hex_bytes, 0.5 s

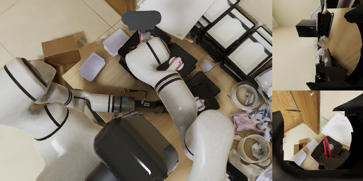R 24 869 418, -2 88 47, 100 1 3, 34. L 129 957 246, 99 10 -5, -10 99 1, 41. Camera 1011, 0 95 31, 100 0 0

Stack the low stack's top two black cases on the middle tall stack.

80B8018027ED7FF7F733D8008007FB7F980280AFFF
